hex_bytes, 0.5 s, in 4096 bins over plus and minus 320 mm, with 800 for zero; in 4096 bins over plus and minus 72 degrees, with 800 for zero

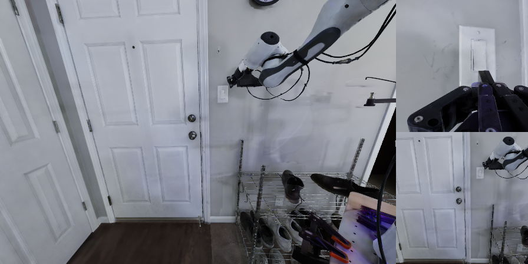R 221 -69 866, -20 43 88, -97 0 -22, 0. Camera 473, -1 27 96, 100 4 0

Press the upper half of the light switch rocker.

7EF80F8E5800800800FFF
